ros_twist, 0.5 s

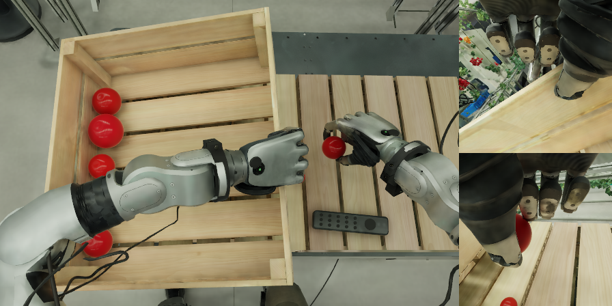R 293 -249 411, -7 26 -96, -98 -20 1, 33, tips -7 -81 135, -10 -130 139, 3 -89 86, 15 -87 85, 32 -94 83. L 273 -138 476, 37 -26 -89, -15 -96 22, 7, tips 2 90 129, 0 111 132, 9 87 86, 22 90 85, 38 96 78. Camera 138 -24 986, 29 -7 -95, -15 -99 3

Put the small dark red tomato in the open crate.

right_twist: {linear: {x: 0.000, y: 0.000, z: 0.000}, angular: {x: 0.00, y: 0.00, z: 0.00}}
right_gripper: {position: 0.025}
right_thumb: {thumb_x: 0.000, thumb_y: 0.000, thumb_z: 0.000}
right_index: {index_x: 0.000, index_y: 0.000, index_z: 0.000}
right_middle: {middle_x: 0.000, middle_y: 0.000, middle_z: 0.000}
right_ring: {ring_x: 0.000, ring_y: 0.000, ring_z: 0.000}
right_little: {little_x: 0.000, little_y: 0.000, little_z: 0.000}
left_twist: {linear: {x: -0.005, y: -0.023, z: -0.043}, angular: {x: 0.12, y: -0.01, z: 0.01}}
left_gripper: {position: 0.000}
left_thumb: {thumb_x: 0.000, thumb_y: 0.000, thumb_z: 0.000}
left_index: {index_x: 0.000, index_y: 0.000, index_z: 0.000}
left_middle: {middle_x: 0.000, middle_y: 0.000, middle_z: 0.000}
left_ring: {ring_x: 0.000, ring_y: 0.000, ring_z: 0.000}
left_little: {little_x: 0.000, little_y: 0.000, little_z: 0.000}
